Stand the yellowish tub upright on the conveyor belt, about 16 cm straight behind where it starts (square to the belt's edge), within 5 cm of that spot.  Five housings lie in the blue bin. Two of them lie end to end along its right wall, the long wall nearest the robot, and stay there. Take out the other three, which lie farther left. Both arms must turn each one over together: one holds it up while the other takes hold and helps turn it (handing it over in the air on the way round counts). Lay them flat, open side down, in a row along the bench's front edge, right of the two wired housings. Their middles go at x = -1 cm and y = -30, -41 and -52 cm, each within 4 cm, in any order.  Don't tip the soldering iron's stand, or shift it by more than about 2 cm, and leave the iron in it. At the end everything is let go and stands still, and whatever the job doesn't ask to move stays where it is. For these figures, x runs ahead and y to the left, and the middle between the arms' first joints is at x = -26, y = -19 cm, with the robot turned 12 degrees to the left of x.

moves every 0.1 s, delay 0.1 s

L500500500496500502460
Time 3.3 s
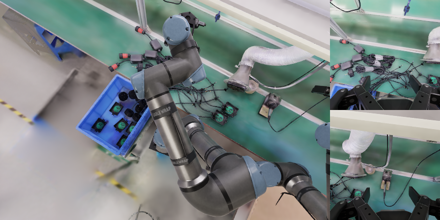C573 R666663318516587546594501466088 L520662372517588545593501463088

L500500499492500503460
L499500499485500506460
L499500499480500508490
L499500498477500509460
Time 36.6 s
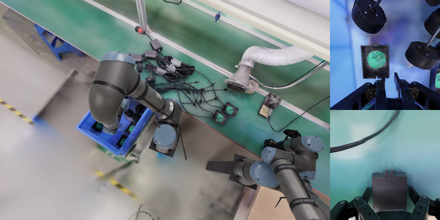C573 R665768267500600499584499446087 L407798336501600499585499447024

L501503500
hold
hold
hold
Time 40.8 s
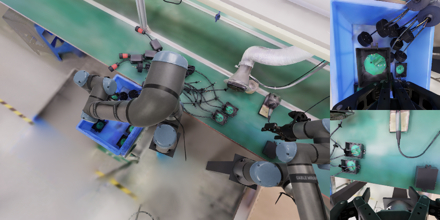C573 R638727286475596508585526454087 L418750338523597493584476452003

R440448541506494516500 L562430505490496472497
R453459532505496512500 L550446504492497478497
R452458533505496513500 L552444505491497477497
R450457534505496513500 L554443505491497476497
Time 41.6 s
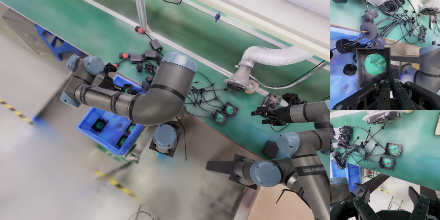C573 R613705303453587513580548464087 L445721341561577482568437463003

R450457534505495513500 L553444506491496476497
R445452538505495514500 L559438506491496473497
R440448541506495515500 L563433507490496471497
R453459532505496512500 L549447505492497478497
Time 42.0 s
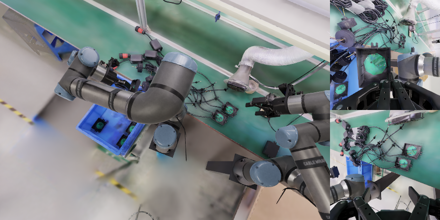C573 R601695312443581515575558469087 L458707342576562479555422470003

R452458533505496513500 L550445506492497477497
R450456534505495513500 L552444506491496476497
R445452538505495515500 L558438507490496474497
R440448541506494516500 L563433507489495471497
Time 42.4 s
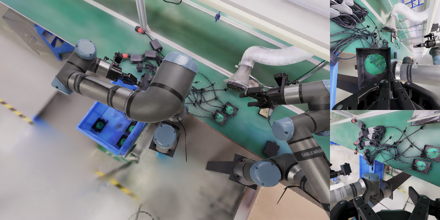C573 R590686319435575516570566474087 L469695344586546478541412476003

R453459532505495512500 L549447506492497478497
R452458533505495512500 L550445506492496477497
R450456534505495513500 L551443506492496476497
R445452538506495514500 L557437507491496474497
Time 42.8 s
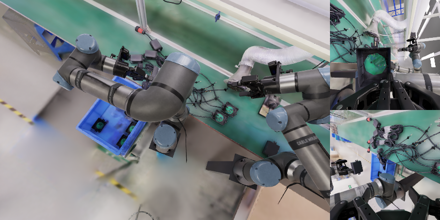C573 R576674328426565516562576480087 L485679345595522479520403485003

R441448541506495516500 L562432507490496471497
R454459532505496512500 L549447506492497478497
R452458533505496513500 L550445506491497477497
R451457534505495513500 L551444506491496476497
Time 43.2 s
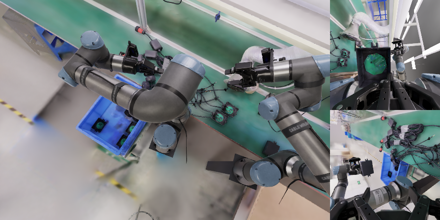C573 R563662337418555515553583486087 L498665347598500481499400493003

R445452537505495514500 L557438507490496474497
R441448540506495515500 L562433507490495472497
R453459531504496512500 L548447506492496478497
R457462529504497510500 L544452506494497482497
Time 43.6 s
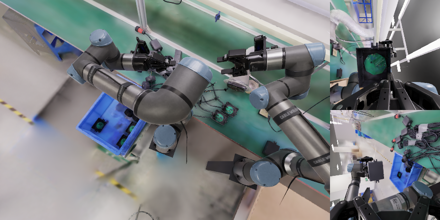C573 R551651346412545514544589491087 L511650349596478485478402500003

R460465527503497507500 L541455505495498486497
R465469524502498505500 L537461505496499490497
R468473522501498503500 L533465504497499493497
R477481516 L524475503498499496497
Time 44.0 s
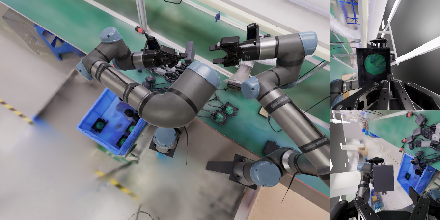C573 R541643352409539513538592495087 L521639350593465488466406504003

R485488511 L515484502
R492494506 L508491501
R496497503 L504496500
R498499501 L501498500
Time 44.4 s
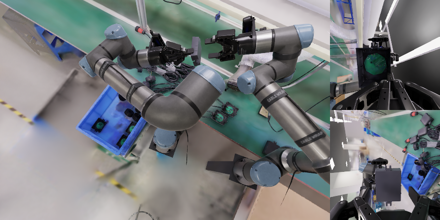C573 R537639355408538512537593495087 L526634351592463489463407505003

hold
hold
R501502499
R501502499
R501501499
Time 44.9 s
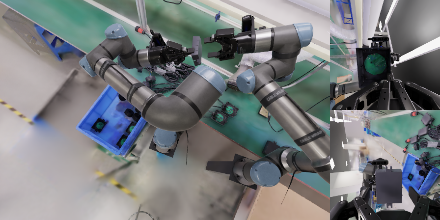C573 R536638356408538512537593495087 L526634351592463489463407505003

hold
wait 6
R491504502
R473512505499499501500
R463516507
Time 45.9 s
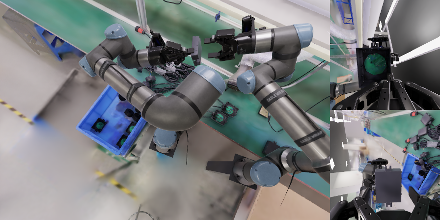C573 R536639355408537512537593495087 L526634351592463489463407505003

R467515506
R476511504
R486507503
R492504502
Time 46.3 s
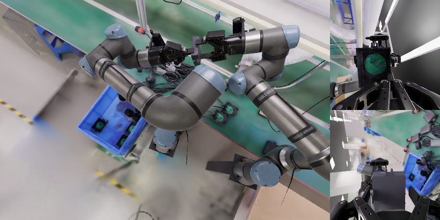C573 R529642357408537511536593495087 L526634351592463489463407505003

R496503501
R497502501
R499501500
hold
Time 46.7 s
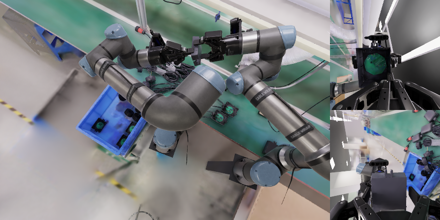C573 R527643357408537511536593495087 L526634351592463489463407505003

hold
hold
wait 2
R501499500500500500460
R501499500500500500460
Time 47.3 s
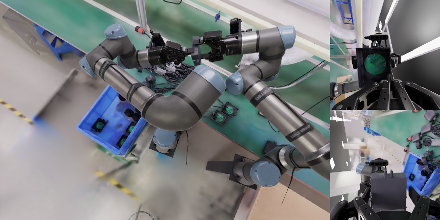C573 R527643357408537511537593495087 L526634351592463489463407505003

R501499499500500500460
R500499500501500500490
R500499500501500500460
R500500500501499500460
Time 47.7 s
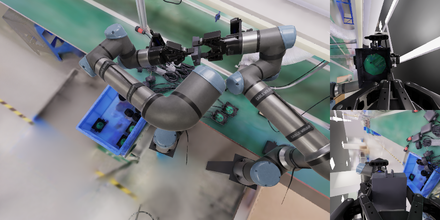C573 R527643357408537511537593495074 L526634351592463489463407505003

R500500500501500500460
R500500500500500500460
L500500500501500500540
L500500500501500500540
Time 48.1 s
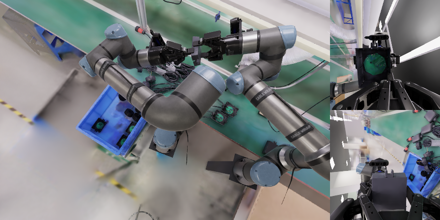C573 R527643357408537511537593495073 L526634351592463489463407505003

L500500500500500500540
L500500500500500500540
L500501500499501500530
L500501500499501500514
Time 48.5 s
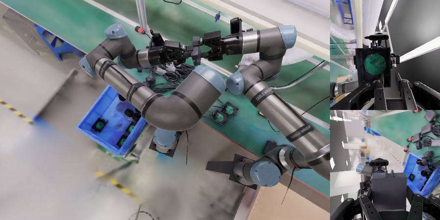C573 R527643357408537511537593495073 L526634351592463489463407505037

hold
hold
hold
hold
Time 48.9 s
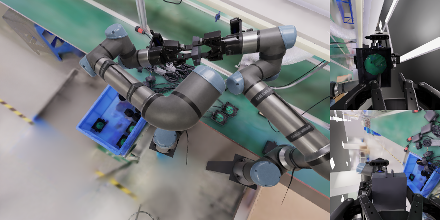C573 R527643357408537511537593495073 L526634351592463489463407506044

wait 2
L499501500501499500500
L497505500503499501500
L493512499505499503500
L488522498507499504500
L482532497510499507500
L476543496513499509500
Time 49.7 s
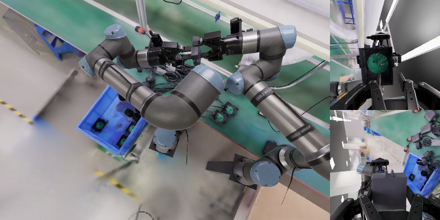C573 R527643357408537511537593495073 L525637350593465488465406502044

L469553495515499511500
L463563494518500514500
L456573493519500516500
L449582493521500518500
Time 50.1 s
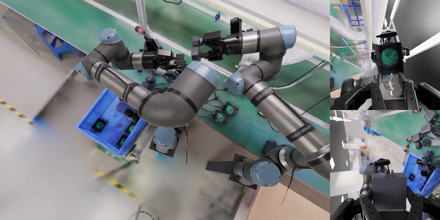C573 R527643357408537511537593495073 L518649349596475485473404490044

L442590492521500521500
L435596491521501523500
L428602490521501526500
L420606488520501528500
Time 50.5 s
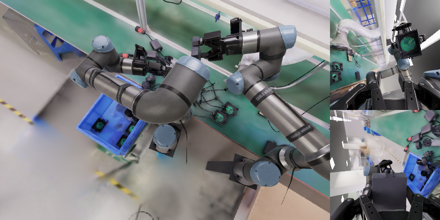C573 R527643357408537511537593495073 L505669347598495482490404473044

L437582491515501522500
L431584489514501523500
L424586487514502525500
L412594484513502528500
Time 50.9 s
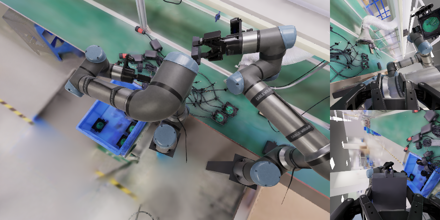C573 R527643357408537511537593495073 L488692345597518481509409460044

L428575486510501523500
L421578483509501525500
L414578479508501527500
L402583474508501530500
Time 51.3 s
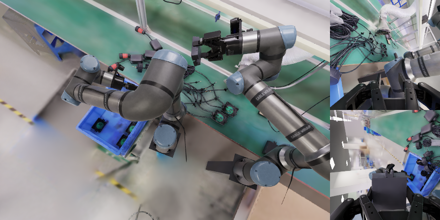C573 R527643357408537511537593495073 L471710341591537483525416452044

L420565478506501524500
L415564474504501525500
L411562469503501526500
L402563463501500529500
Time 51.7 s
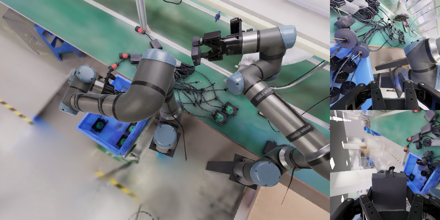C573 R527643357408537511537593495073 L448729335579560485544428446044

L397562457500500530500
L396557453499499531500
L400551451497499529500
L406543450496499528500
